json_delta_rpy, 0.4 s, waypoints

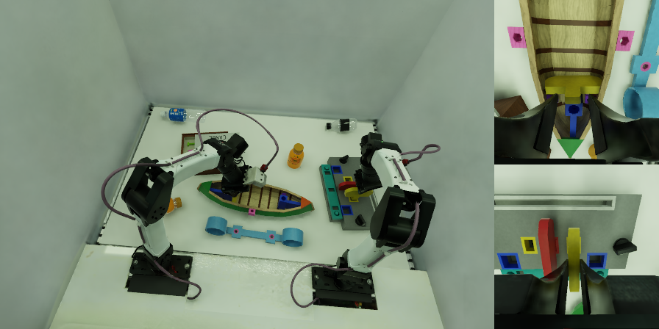R 296 -384 115, 3 -42 -91, -100 -9 0, 14. L 273 78 88, -3 -41 -91, -100 8 0, 43. Camera -195 21 944, 56 2 -83, 7 -100 2

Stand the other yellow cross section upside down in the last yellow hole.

{"right": {"position": {"x": 1.6, "y": -0.9, "z": -2.1}, "rotation": {"roll": 0.4, "pitch": -0.1, "yaw": -0.6}, "grip": 0.00}, "left": {"position": {"x": 0.0, "y": -4.7, "z": -9.0}, "rotation": {"roll": 0.3, "pitch": 0.5, "yaw": 0.4}}}
